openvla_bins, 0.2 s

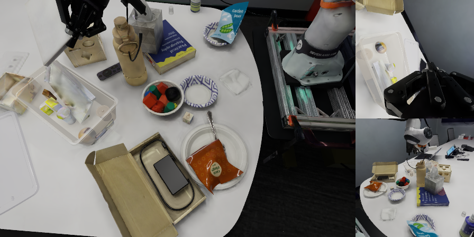R -263 -187 485, -48 87 12, -45 -13 -88, 3. Camera 666, 0 -46 -89

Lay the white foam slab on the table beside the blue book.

127 79 156 129 129 130 1
